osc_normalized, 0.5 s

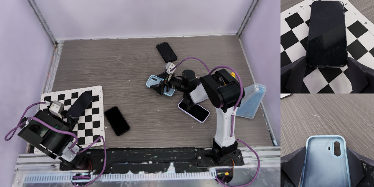R 387 -44 56, 50 86 -13, 87 -50 -1, 75. L 215 378 48, 80 -47 -36, -50 -87 2, 71. Camera -202 12 948, 50 3 -86, -2 -100 -4

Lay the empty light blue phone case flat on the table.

[-0.005, 0.006, 0.000, -0.002, 0.009, 0.011, -0.55, -0.003, -0.001, -0.003, 0.000, 0.000, 0.000, -0.35]
